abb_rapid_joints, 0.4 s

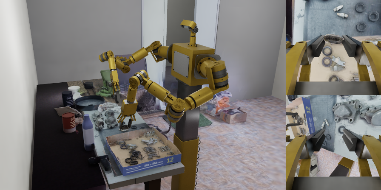R joints -33 68 69 -75 65 102 42, 493 -87 162, 2 58 -82, 1 -82 -58, 43. L joints 17 66 -40 -70 -75 94 37, 532 227 108, 5 -41 -91, -100 -1 -4, 44. Camera 936 1678 869, -32 -88 -34, -94 34 0
T_ROB_R: MoveAbsJ [-33.3,67.8,69.3,-74.9,64.6,102.1,41.7], vmax, fine, tool0;
T_ROB_R: g_MoveTo 43.1;
T_ROB_L: MoveAbsJ [16.8,65.5,-39.8,-70.1,-75.0,94.2,37.0], vmax, fine, tool0;
T_ROB_L: g_MoveTo 43.7;

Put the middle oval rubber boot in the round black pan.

T_ROB_R: MoveAbsJ [-36.1,75.2,71.1,-66.7,64.0,91.5,36.3], vmax, fine, tool0;
T_ROB_R: g_MoveTo 43.6;
T_ROB_L: MoveAbsJ [21.0,73.1,-43.1,-69.6,-76.0,83.6,34.0], vmax, fine, tool0;
T_ROB_L: g_MoveTo 32.5;
